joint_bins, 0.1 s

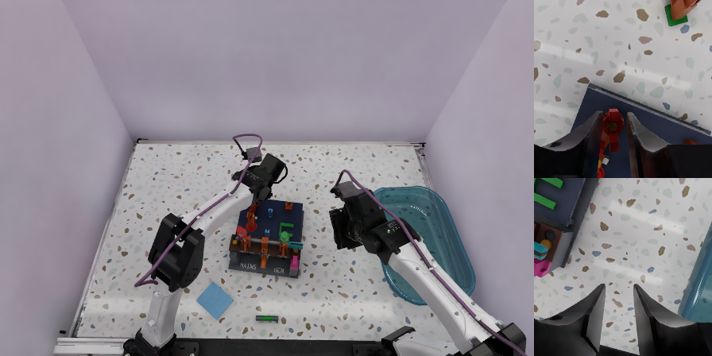R joints 26 72 64 -47 5 6, 277 -178 180, 54 18 -82, 32 -95 0, 29. L joints -35 124 104 -41 -31 -42, 457 67 104, 63 17 -75, 27 -96 0, 25. Camera -94 14 996, 56 1 -83, 1 -100 -1

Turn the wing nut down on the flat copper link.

128 128 128 128 128 128 87 128 128 128 128 128 128 76
